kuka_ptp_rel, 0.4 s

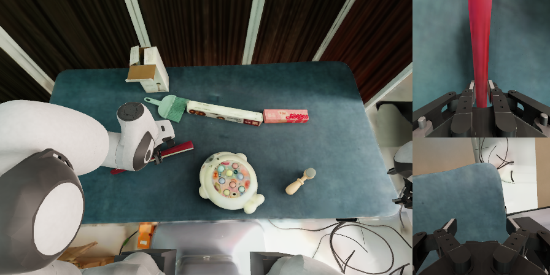R joints -28 -11 -20 -152 -6 142 9, 280 -557 157, 0 0 -100, -99 12 0, 81. L joints 9 10 -12 -153 6 162 14, 411 221 43, -1 0 -100, -93 -38 1, 19. Camera 112 6 875, 41 3 -91, 3 -100 -2

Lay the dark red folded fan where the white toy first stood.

L: PTP_REL {A1 -0.71, A2 2.31, A3 1.15, A4 0.37, A5 1.69, A6 1.89, A7 -1.18}
L: GRIP(0.0)
